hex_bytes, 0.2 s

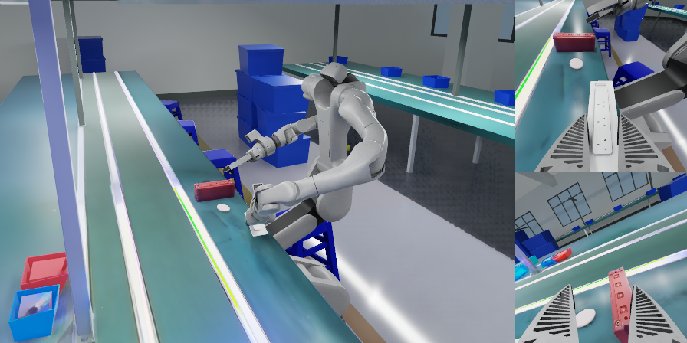R -129 692 1940, -81 34 -47, -32 42 85, 100. L -4 778 1568, -10 63 77, 98 -7 19, 52. Camera 832, 0 34 94, 100 0 0

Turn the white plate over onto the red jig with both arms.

7E479B84E89A84094F2BA91A7908327F390265EE95
